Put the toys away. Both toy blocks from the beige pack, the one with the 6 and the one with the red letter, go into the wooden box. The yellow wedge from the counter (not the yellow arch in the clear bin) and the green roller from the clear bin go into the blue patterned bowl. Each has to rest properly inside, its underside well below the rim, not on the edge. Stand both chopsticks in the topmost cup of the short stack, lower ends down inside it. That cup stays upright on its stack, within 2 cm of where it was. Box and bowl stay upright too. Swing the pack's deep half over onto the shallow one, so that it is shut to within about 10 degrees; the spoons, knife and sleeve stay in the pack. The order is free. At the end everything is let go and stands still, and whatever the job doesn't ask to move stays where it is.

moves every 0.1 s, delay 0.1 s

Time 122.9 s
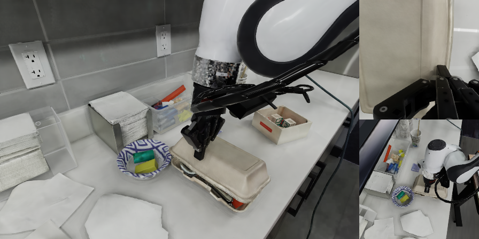C532 R511582337489599488432484428001e620462316

R488514501503502497499
R488513501502502498499
R489513501502502498499
R489513501502501498499
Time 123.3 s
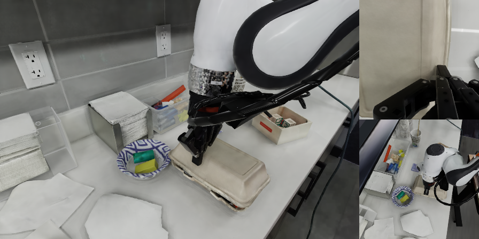C532 R510586336491599490432487428001e617464317

R490511502502501498499
R490508503502501498499
R491505504
R491504504
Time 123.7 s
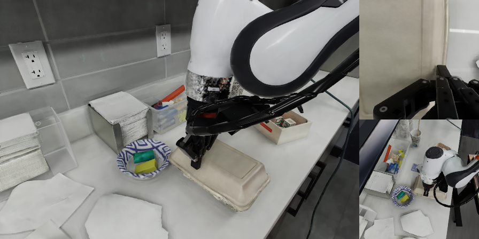C532 R509588336493599491432488428001e615464317

R492503504
R492503503
R493503502
R495503501
